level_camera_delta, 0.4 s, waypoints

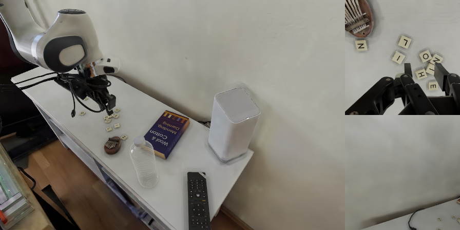R -266 491 542, 0 100 -1, -80 0 60, 34. Camera 563, -2 70 72, 100 3 0

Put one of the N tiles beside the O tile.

R567524431501492501501
